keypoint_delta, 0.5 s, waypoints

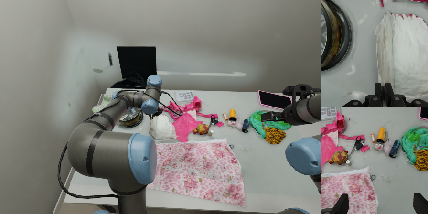R 469 547 406, 4 88 46, 100 -1 -7, 88. L -60 821 639, -8 99 6, 99 9 -9, 9. Camera 961, 0 75 66, 100 0 0

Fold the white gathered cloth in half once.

R500500500 L543498498474498506491497499
